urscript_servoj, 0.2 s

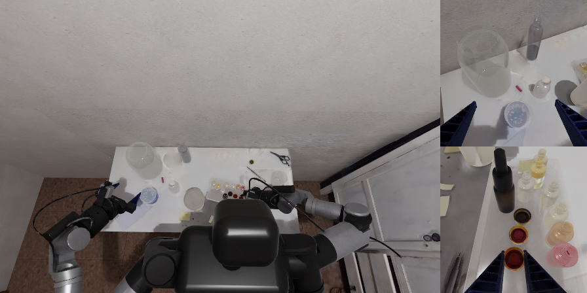R joints -41 -72 75 -117 -88 16 -135, 261 -77 20, 14 75 -64, 98 -18 0, 26. L joints 65 51 70 -129 125 53 136, 245 418 291, 75 -31 -58, -38 -93 0, 103. Camera 47 31 1208, 40 1 -92, 1 -100 0
servoj([-0.7116, -1.2498, 1.3141, -2.0459, -1.5360, 0.2828, -2.3623]) # right
rq_move(192) # right
servoj([1.1329, 0.8838, 1.2172, -2.2595, 2.1838, 0.9231, 2.3675]) # left
rq_move(0) # left

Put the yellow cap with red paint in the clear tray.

servoj([-0.7053, -1.2373, 1.3171, -2.0284, -1.5454, 0.2781, -2.3828]) # right
rq_move(217) # right
